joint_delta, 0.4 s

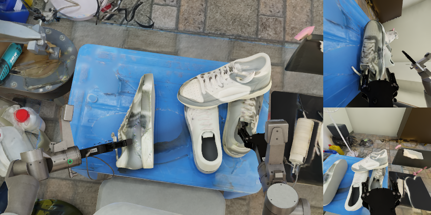R joints -36 10 3 -120 2 27 7, 362 -235 215, 81 12 -58, 14 -99 0, 70. L joints 18 19 3 -75 -43 41 -48, 293 128 90, 41 -83 -37, -5 -43 90, 61. Camera 109 -7 1269, 25 3 -97, 12 -99 0

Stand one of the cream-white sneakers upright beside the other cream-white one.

L476477516523509490513496
